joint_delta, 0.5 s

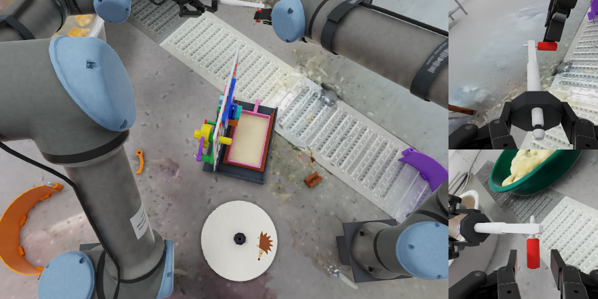R joints -57 -110 -89 -190 -95 220, 646 -93 384, 68 55 -48, 19 -77 -60, 36. L joints -87 -124 -81 -66 26 -239, 709 42 395, 4 -90 -44, -87 19 -45, 51. Camera 43 84 973, 34 -6 -94, -8 -100 3

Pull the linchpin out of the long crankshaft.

R501491506503501501501 L500500500500500500459
